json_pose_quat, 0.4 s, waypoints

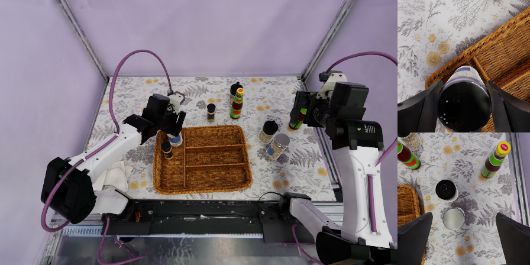R 271 -336 304, 80 -8 -59, -10 -99 0, 85. L 325 128 155, 62 -34 -70, -49 -87 -1, 58. Camera -121 12 855, 50 2 -86, 1 -100 -2
{"right": {"position": [0.271, -0.336, 0.304], "rotation": [0.024, 0.891, -0.045, 0.451], "gripper": 0.085}, "left": {"position": [0.325, 0.128, 0.155], "rotation": [0.094, 0.892, -0.236, 0.374], "gripper": 0.058}}

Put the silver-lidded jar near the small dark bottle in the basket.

{"right": {"rotation": [0.024, 0.892, -0.045, 0.450]}, "left": {"position": [0.319, 0.129, 0.137], "rotation": [0.089, 0.897, -0.231, 0.367], "gripper": 0.043}}
